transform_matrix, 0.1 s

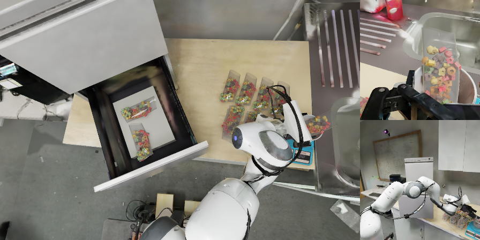R 616 -615 156, 22 -87 -43, -97 -23 -1, 88. Camera 438 -208 952, 24 12 -96, 3 -99 -11
matrix: 0.088 -0.973 0.215 0.616 -0.425 -0.232 -0.875 -0.615 0.901 -0.014 -0.434 0.156; gripper: 0.088

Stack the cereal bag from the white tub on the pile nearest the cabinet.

matrix: 0.094 -0.972 0.217 0.614 -0.435 -0.236 -0.869 -0.615 0.895 -0.012 -0.445 0.157; gripper: 0.087
